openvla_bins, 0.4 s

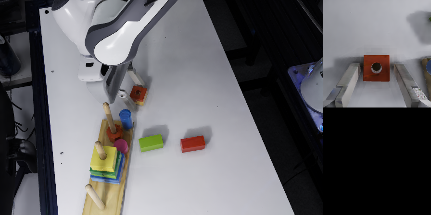R -70 -35 933, 38 55 75, -27 84 -47, 60. Camera 815, 0 -49 -87

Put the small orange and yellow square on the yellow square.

128 128 128 128 128 128 186
